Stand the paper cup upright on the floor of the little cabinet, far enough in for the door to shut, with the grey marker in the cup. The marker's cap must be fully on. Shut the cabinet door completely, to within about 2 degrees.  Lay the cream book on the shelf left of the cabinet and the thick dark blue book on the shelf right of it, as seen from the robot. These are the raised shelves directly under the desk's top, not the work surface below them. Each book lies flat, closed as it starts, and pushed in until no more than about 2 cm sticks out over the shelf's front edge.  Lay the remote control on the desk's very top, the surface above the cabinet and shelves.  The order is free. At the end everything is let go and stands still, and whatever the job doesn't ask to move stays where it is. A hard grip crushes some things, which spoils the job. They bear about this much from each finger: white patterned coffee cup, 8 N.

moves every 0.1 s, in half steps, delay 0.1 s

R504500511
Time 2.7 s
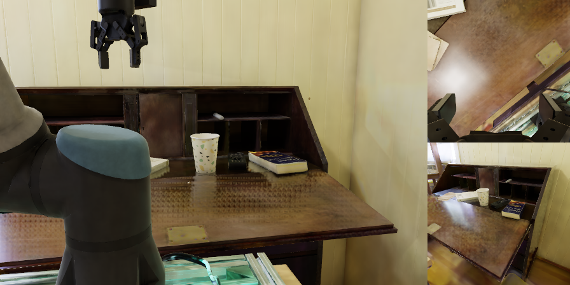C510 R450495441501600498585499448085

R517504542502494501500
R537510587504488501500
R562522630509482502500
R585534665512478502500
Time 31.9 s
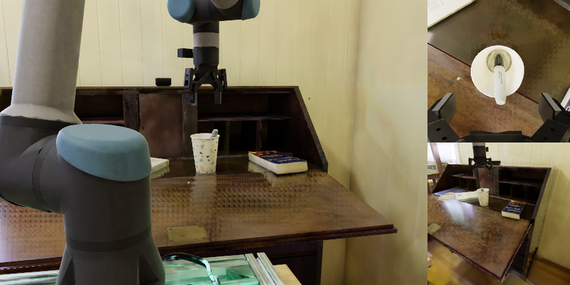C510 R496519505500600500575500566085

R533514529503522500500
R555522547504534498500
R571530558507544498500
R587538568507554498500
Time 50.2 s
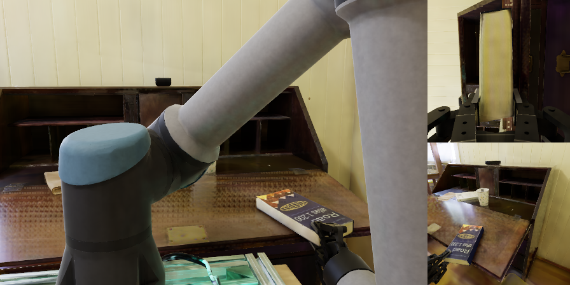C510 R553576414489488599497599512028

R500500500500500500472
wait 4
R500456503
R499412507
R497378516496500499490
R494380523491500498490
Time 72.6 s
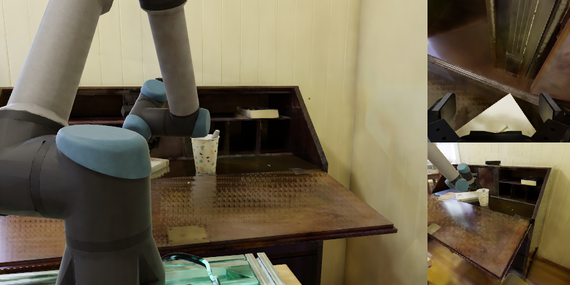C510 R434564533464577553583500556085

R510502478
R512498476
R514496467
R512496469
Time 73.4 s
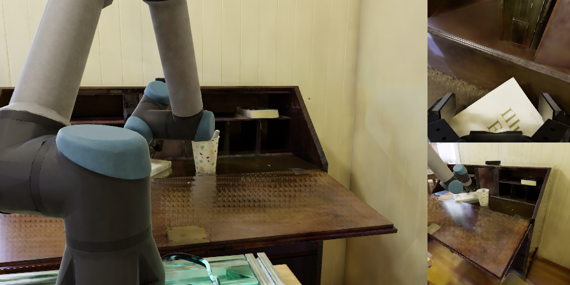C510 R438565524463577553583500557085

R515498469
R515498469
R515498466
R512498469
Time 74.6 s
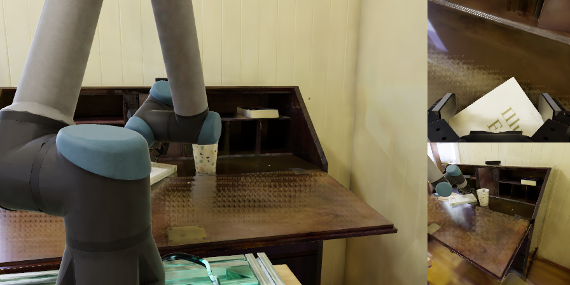C510 R443564511463577553582500557085

R484428497493488489500
R483468483490478484500
R485500480490478484500
R485498483490480484500
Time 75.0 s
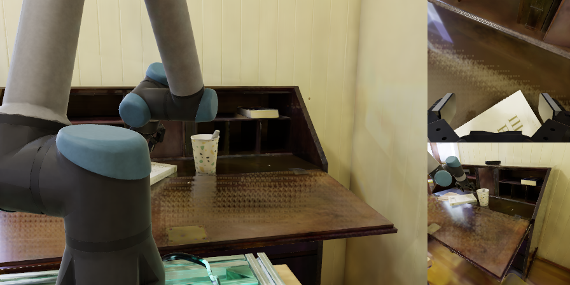C510 R441556509464581546578499563085

R482496480490478484500
R484494482491480485500
R485494483491478485500
R485496483490478484500
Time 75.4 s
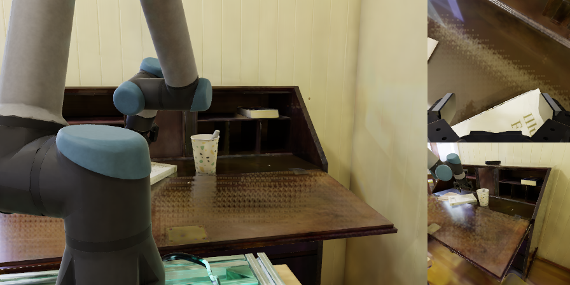C510 R438557505466587535569497572085

R485496483490478484500
R486496486491482485500
R487494487493482487500
R487494487492482488500
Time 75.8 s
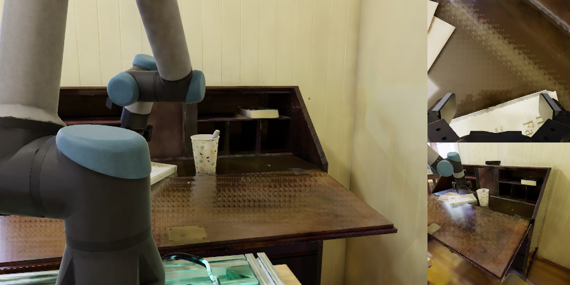C510 R435557502471592525559497581085

R490494490493484489500
R492494491495486491500
R491494492496488492500
R491494492496488492500
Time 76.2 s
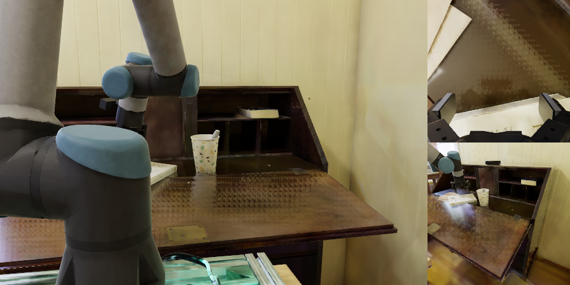C510 R433558499474595517551498586085

R492494494496490492500
R494494495496490492500
R494492495498490493500
R496492499498492496500
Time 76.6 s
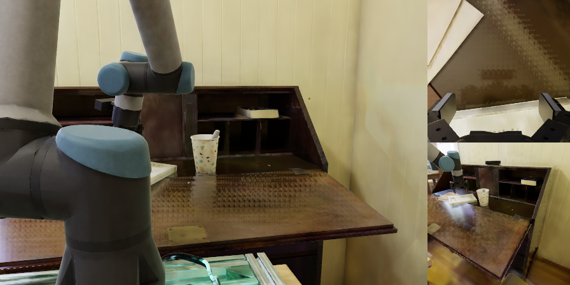C510 R432558497478597513545499589085

R492482491495488491500
R487472487490482487500
R489474488493484489500
R496484499498492496500
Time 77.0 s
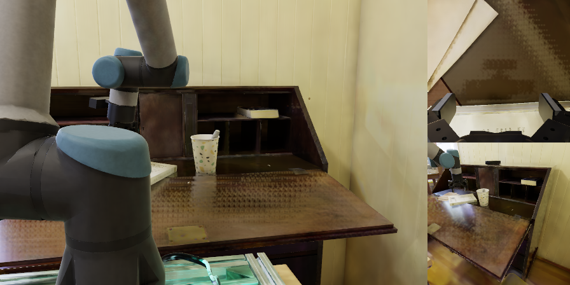C510 R430556495482598506538501593085

R500492503
R500494503
R500494503
R500496503
R502496501
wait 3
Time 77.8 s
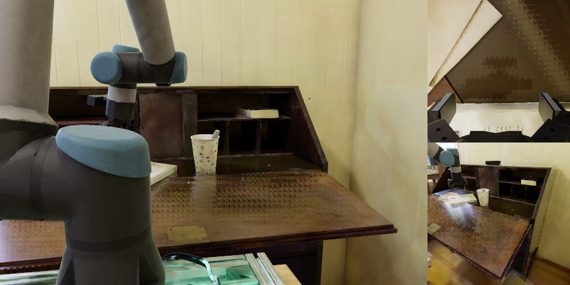C510 R430555495483598506536501593085

hold
R499512504
R498522506
R498532509500498500500
R498534509
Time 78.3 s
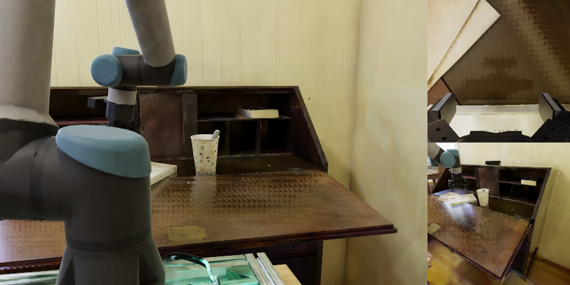C510 R429556496483598506536500593085

R497528503
R497530500
R498530499
R500540497
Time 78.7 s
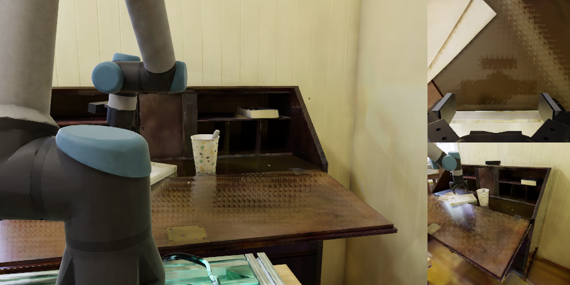C510 R429561497483598507535500594085

R498542496
R498534493
R506524489
R517514485
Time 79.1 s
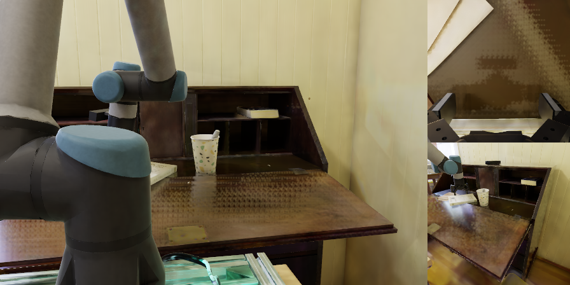C510 R429566498483598507535499594085

R523512478498498499500
R523508472500496500500
R521506468503496500500
R522506469503496503500
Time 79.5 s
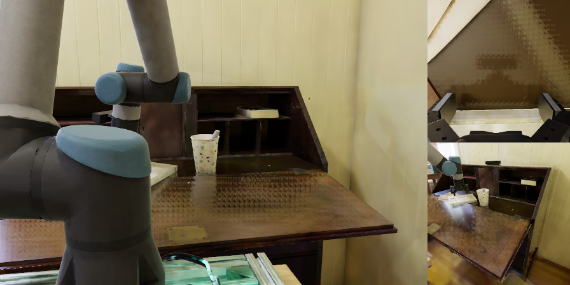C510 R433566495484598507534499594085

R522506469
R522504469502496501500
R521504468503496500500
R518504471
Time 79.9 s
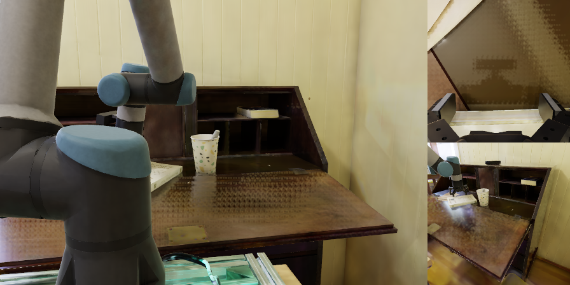C510 R437567491483598509531497595085

R518506471504498501500
R520506472504498501500
R522508469506496502500
R523508472506496502500
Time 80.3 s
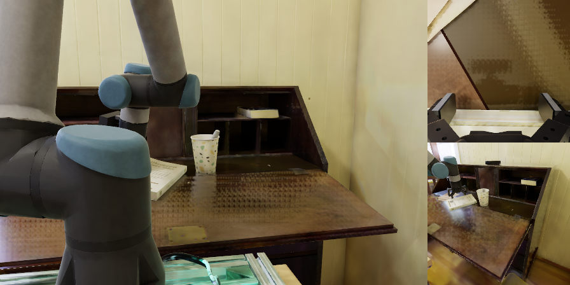C510 R441567487483598512530494595085

R522508469506496502500
R521506471506496502500
R522506469506496502500
R519506474506498502500
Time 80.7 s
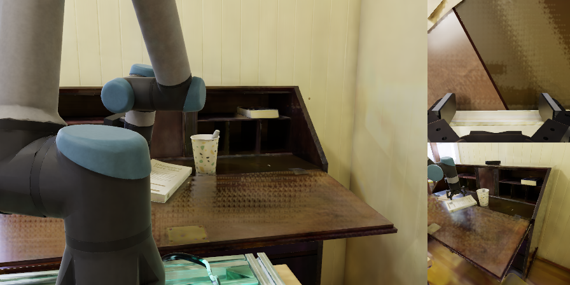C510 R445567482481597516527490596085

R519506474503498500500
R519508474
R524508471498496499500
R524508471
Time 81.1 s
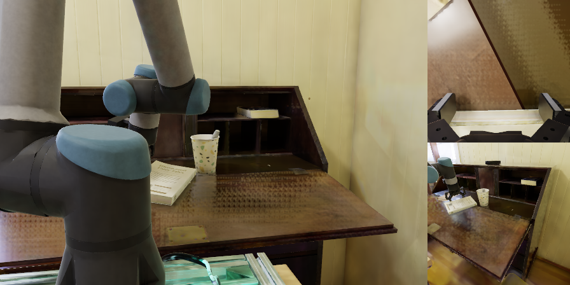C510 R449568479481597518526487596085

R524508471499496502500
R522508469499496502500
R522510469
R517508473500496500500
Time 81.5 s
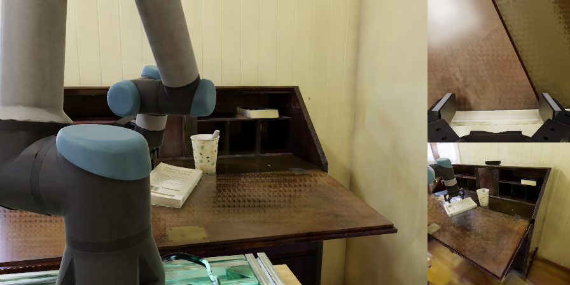C510 R453568475481597517523487596085

R519508474
R519506474500496500500
R523508472
R521508471497496500500
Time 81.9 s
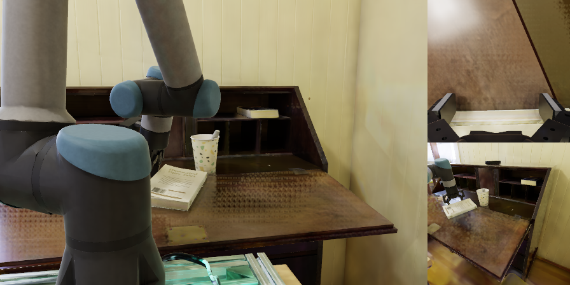C510 R457569471481597518521487597085

R524508471
R523508472499496502500
R523510472500496500500
R517508475
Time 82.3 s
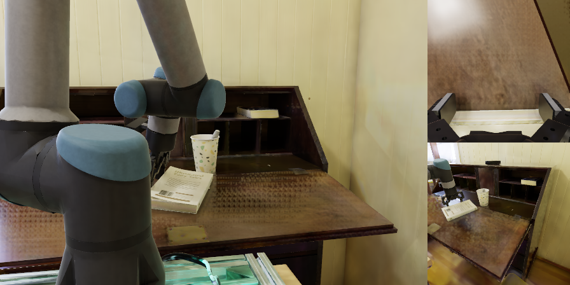C510 R462570467480597517519487597085

R519508474
R520506475499498502500
R523508472499496502500
R523508472
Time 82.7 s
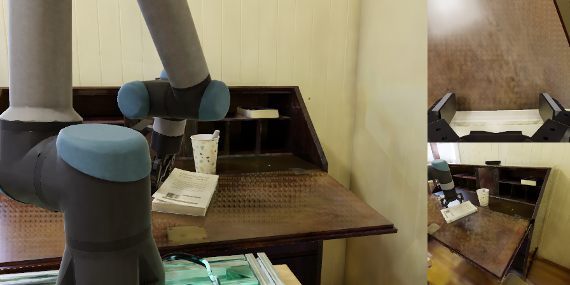C510 R466570464480597517517487598085

R523508472498496499500
R523508472
R521508474497496500500
R517508475
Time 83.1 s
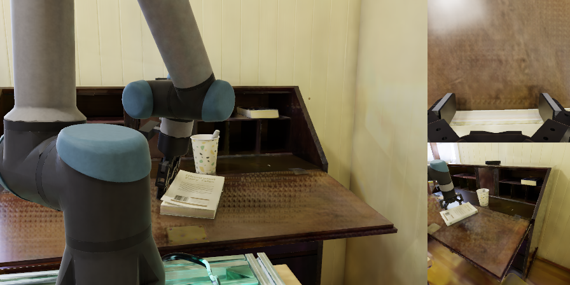C510 R471571460481597516515486598085

R517508475499496502500
R519508477
R523508475500496500500
R523508475
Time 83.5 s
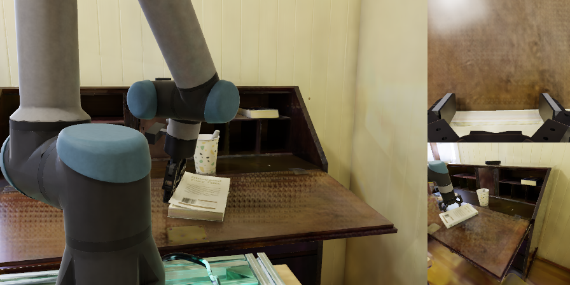C510 R475571457480597516513487598085

R523508472499496502500
R521508474499496502500
R521506474
R518506478500496500500
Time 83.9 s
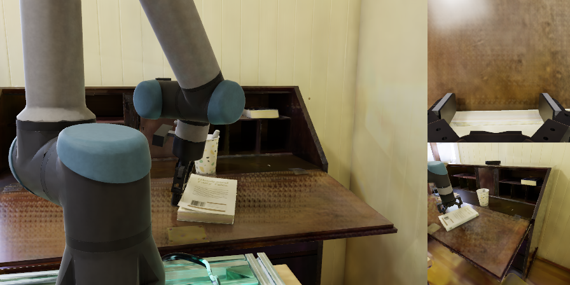C510 R480572453480597515510486599085

R519508477
R520508478497496500500
R523508475
R522506476497496500500
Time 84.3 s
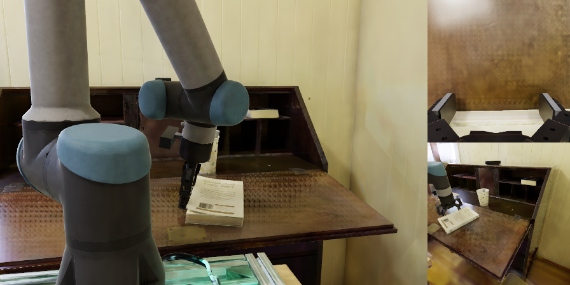C510 R484573450480597515508487599085

R523506478
R523506478500496500500
R525508476
R519506480500496500500
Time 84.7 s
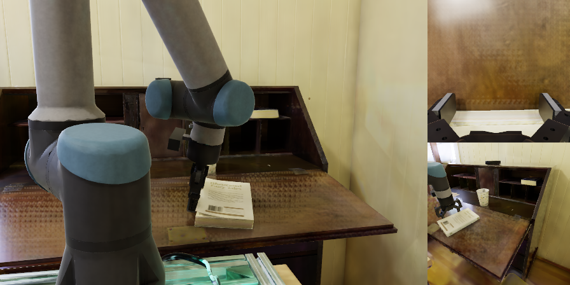C510 R489573447481597514506487599085

R519508480
R519508480499496502500
R523508478
R523508478499496502500
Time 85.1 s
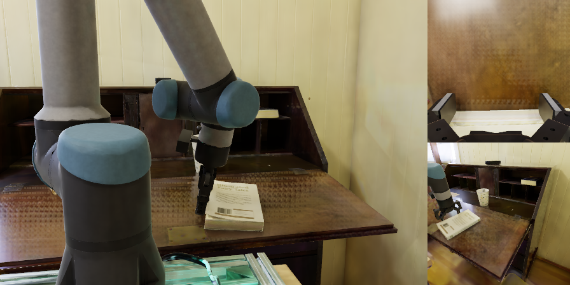C510 R494574444481597514504486599085

R525506479
R526506480500496500500
R525506479499496502500
R521506484
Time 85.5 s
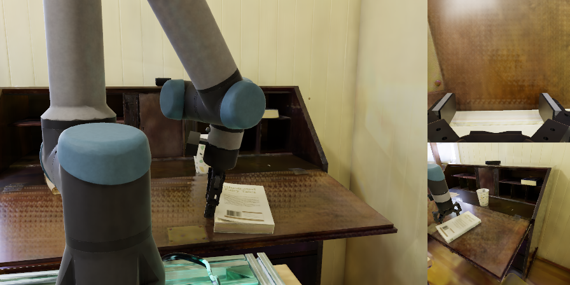C510 R498574441480597514502486599085

R523506485500496500500
R525504485
R529504483500496500500
R528506481
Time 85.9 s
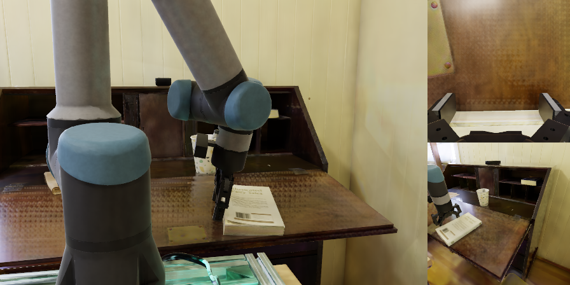C510 R503575438480597514499486599085

R528506484500496500500
R529506483500496500500
R531504484
R527504486498496499500
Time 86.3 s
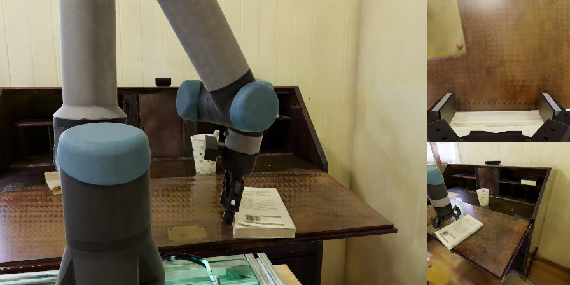C510 R508575435480597513497486599085

R526504487
R526504487
R531504487500498500500
R531504484500496500500
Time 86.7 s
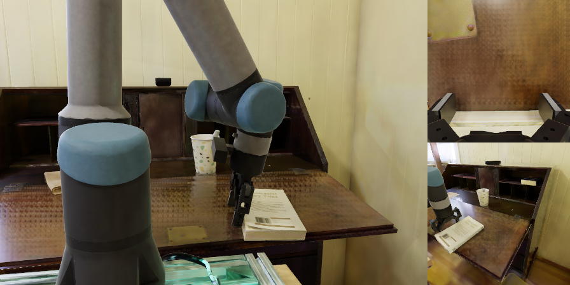C510 R513576433480597512495487599085

R531504484
R531504484500496500500
R531504487
R526504487500496500500
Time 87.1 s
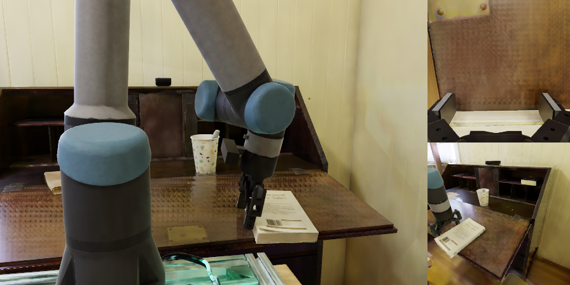C510 R518576430481597512492486599085

R515504491
R505502497
R496460492
R493418484
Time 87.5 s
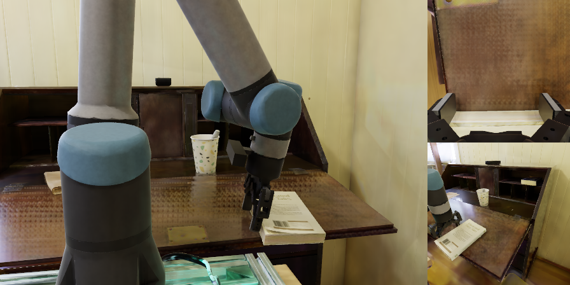C510 R520576429480597512491486599085

R497386475
R503384471
R507384469
R507382469
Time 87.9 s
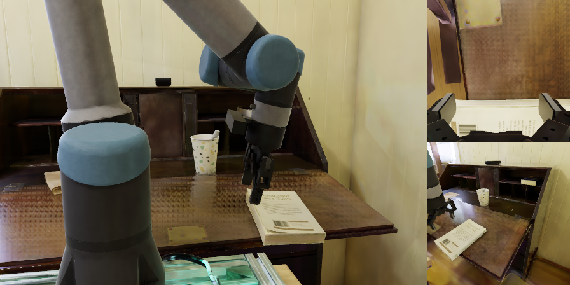C510 R520557425480597512491486599085

R507426482
R505468491
hold
hold
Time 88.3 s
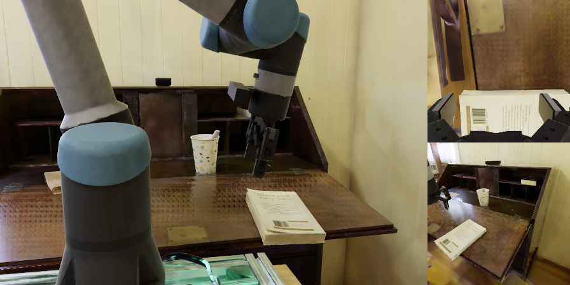C510 R521545422480597512491486599085

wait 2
R500504500499504504500
R504510495501518511500
R508518491503538525500
R514524486505560535500
R518528484505578548500
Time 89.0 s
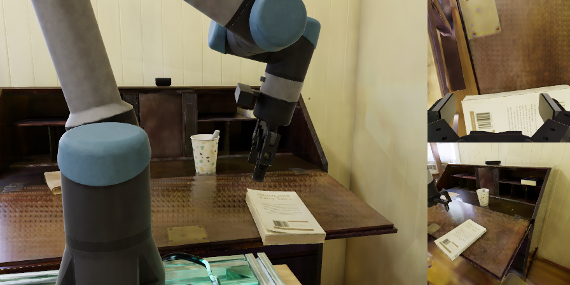C510 R522548420473595516507485599085

R525528482504592555500
R532524480505600566500
R542520477506606572500
R551512475507608578500
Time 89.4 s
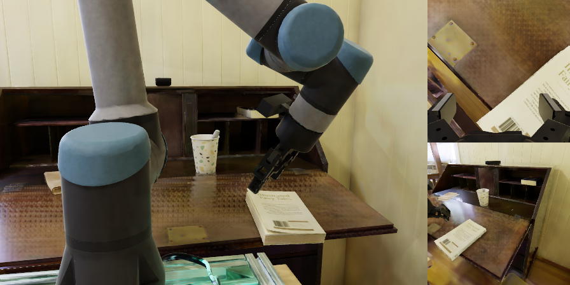C510 R526552417457581539563496578085

R562506471508608579500
R567502465508602579500
R571500460511594576500
R567498459513580570500
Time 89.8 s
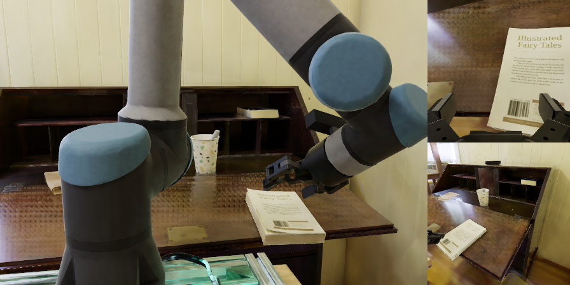C510 R536554412459557572591534525085

R561496460513568560500
R547498464510550544500
R530498476506532528500
R514500489504514511500
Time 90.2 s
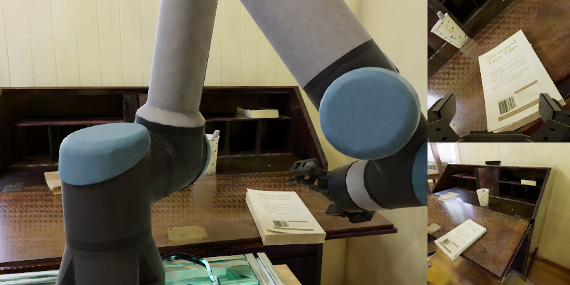C510 R546553405475539589577563494085

R505500497
hold
hold
hold
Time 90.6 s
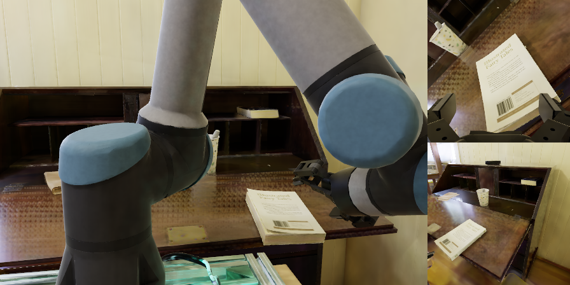C510 R547553404477537590575565492085

R500510503504500514500
R500522503509502528500
R500524503509502530500
R500526503507504529500
R500526503509504530500
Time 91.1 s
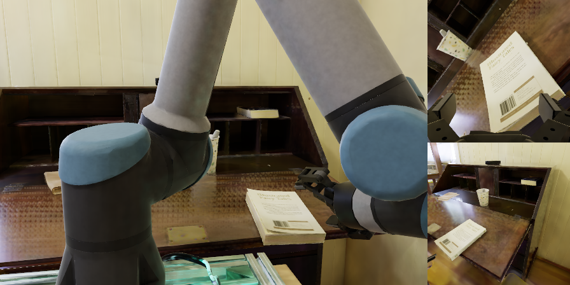C510 R547556404474531592566575494085

R500526503509504528500
R500524503510502529500
R500526503509502530500
R500524503509502530500
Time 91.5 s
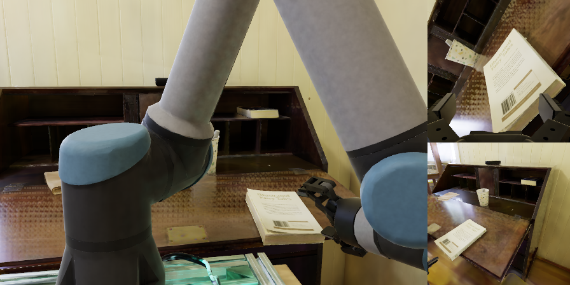C510 R547561405471520594550586497085

R500526503507504529500
R502526504509504530500
R503526503509504528500
R503524503510502529500
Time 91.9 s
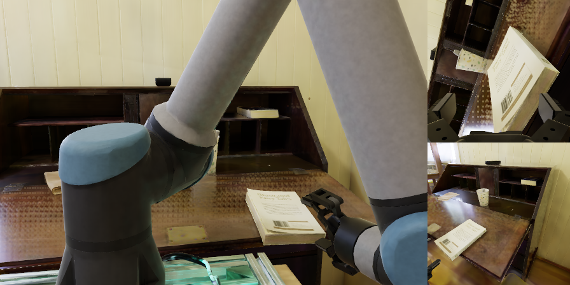C510 R547566405470509595533595501085

R502526501509502530500
R500524503510502529500
R500526503509504528500
R502526504509504530500
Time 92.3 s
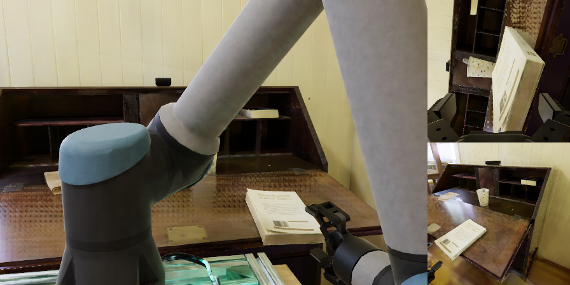C510 R547570406471498596516599507085

R502526501507504529500
R498516512506502518500
R495510522502500507500
R493510531502500504500
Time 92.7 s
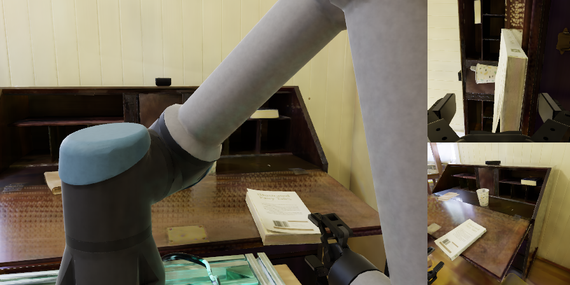C510 R547574407474490596501599511085

R492510532
R489510532502500504500
R488508534
R488508534501500506500
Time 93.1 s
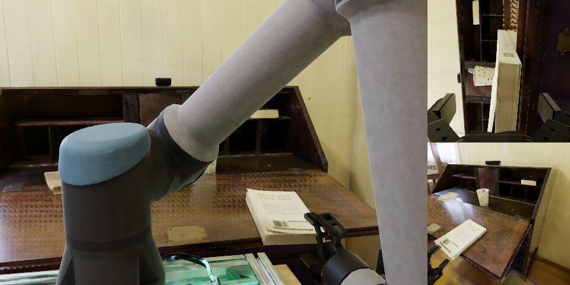C510 R546576412474489596500599511085

R490504522
R493502512
R495500503
R495500503
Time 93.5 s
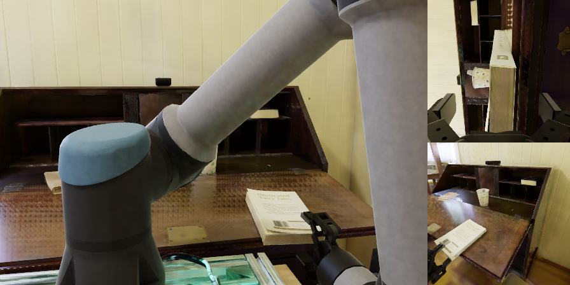C510 R546577415474489596498599511085

R495500503502500501460
R495500503502500501460
R496500502502500501460
R497500500500500500460
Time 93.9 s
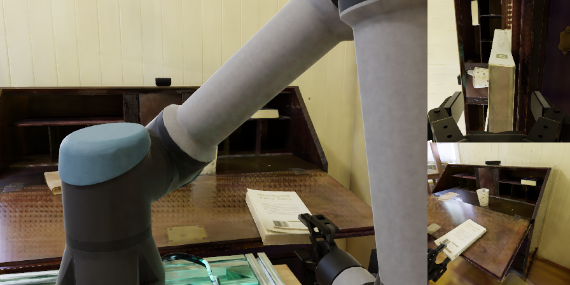C510 R545577416474488596498599512063

R499500502500500500460
R499500502500500500460
R500498500500500500470
R501498498500500500477
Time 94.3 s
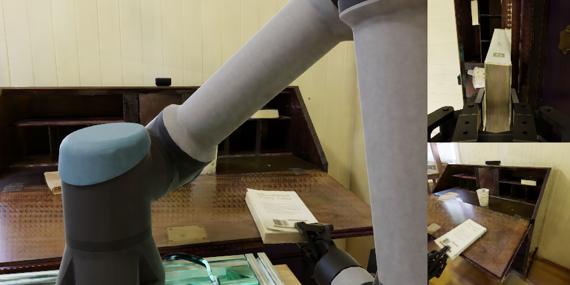C510 R545577416474488596497599512023

R501500498500500500477
R500500500500500500477
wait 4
R500456503
R499412507498500499490
R497378516494500498490
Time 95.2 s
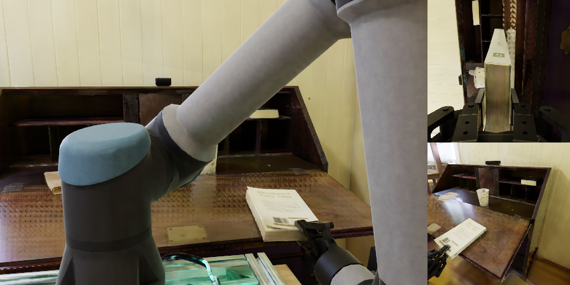C510 R545573416474488596497599512023

R495380522491500498490
R493380528491500498490
R493382528493500499490
R492382529491500498490
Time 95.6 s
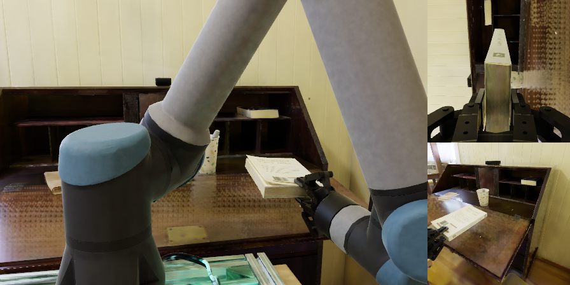C510 R544551420474493596499600507023

R493382528491500498490
R492380529491500498490
R494382529493500499490
R498424519493500499490
